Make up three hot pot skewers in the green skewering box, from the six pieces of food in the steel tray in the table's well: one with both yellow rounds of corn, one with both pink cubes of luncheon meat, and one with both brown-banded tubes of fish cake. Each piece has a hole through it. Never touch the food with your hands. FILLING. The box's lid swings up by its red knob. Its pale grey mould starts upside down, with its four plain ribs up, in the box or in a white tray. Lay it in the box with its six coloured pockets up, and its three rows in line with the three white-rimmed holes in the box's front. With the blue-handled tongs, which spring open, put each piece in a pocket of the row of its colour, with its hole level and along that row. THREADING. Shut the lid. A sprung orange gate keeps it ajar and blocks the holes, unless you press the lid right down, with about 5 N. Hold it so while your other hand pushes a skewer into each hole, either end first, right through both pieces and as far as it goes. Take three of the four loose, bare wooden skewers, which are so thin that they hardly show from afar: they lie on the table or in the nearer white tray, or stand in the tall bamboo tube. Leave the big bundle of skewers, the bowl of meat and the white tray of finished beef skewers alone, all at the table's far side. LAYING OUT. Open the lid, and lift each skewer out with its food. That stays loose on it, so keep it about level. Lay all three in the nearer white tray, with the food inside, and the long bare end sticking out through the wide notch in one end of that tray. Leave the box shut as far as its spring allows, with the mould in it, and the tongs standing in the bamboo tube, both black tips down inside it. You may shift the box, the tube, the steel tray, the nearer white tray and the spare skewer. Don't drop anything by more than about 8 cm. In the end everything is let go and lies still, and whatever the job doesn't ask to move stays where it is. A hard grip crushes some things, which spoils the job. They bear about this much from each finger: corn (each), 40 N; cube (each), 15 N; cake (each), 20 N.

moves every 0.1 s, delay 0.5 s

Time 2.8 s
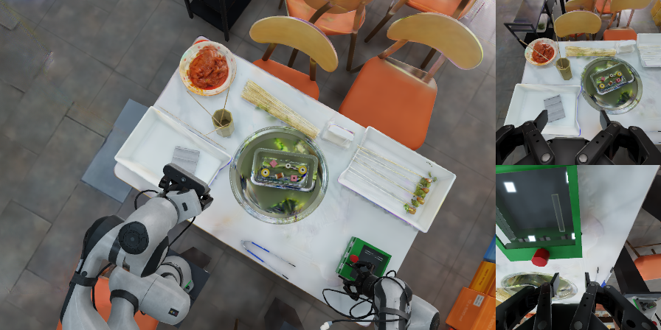C582 R589840201450582528448498415049e558700128 L465770276524588542585501448090e398727139

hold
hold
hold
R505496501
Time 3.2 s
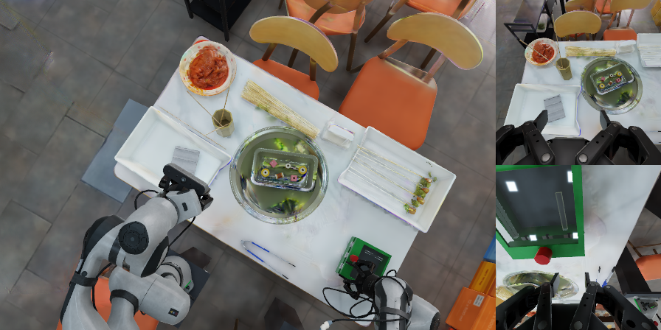C582 R589839202451582530448500415049e558700128 L465770276524588542585501448090e398727139

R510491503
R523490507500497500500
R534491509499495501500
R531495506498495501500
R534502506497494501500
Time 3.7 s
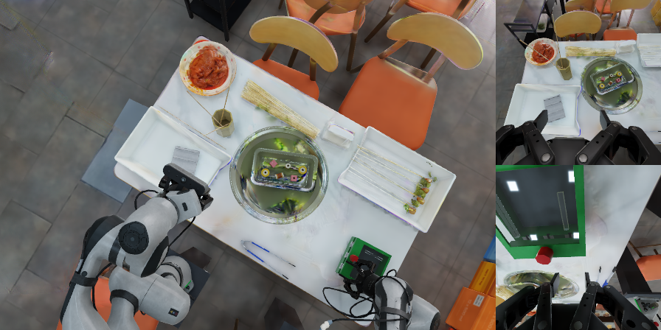C582 R589839202451582530448500415049e558700128 L465770276524588542585501448090e398727139

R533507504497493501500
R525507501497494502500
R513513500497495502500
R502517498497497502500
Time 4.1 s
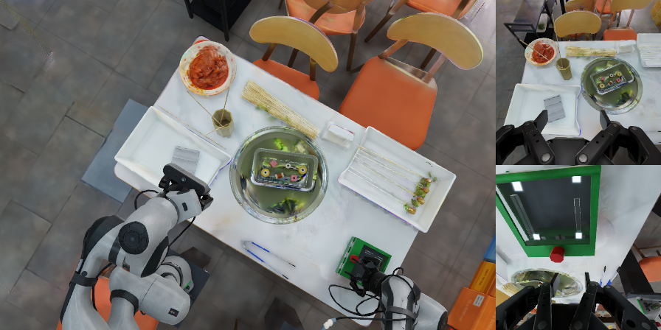C582 R595836206452582531448503414049e560700129 L465770276524588542585501448090e398727139

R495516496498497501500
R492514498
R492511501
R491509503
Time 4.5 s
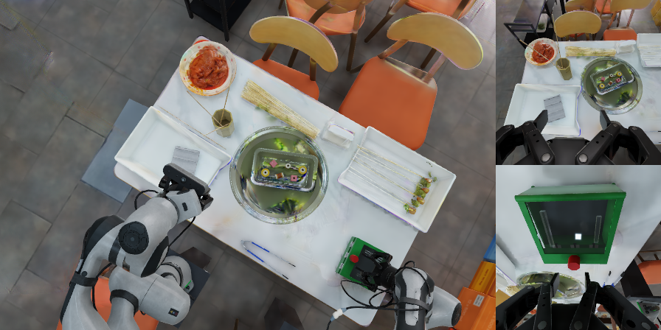C582 R604837209451582529451502413049e566702135 L465770276524588542585501448090e398727139

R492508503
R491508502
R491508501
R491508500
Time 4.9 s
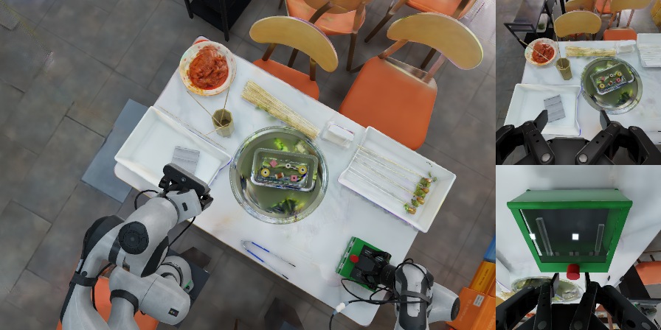C582 R604843209449582527454500411049e570704140 L465770276524588542585501448090e398727139

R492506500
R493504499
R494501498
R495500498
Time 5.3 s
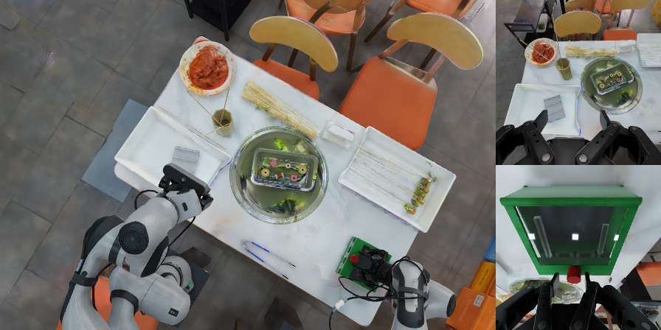C582 R603845210449582527454500411049e570705141 L465770276524588542585501448090e398727139

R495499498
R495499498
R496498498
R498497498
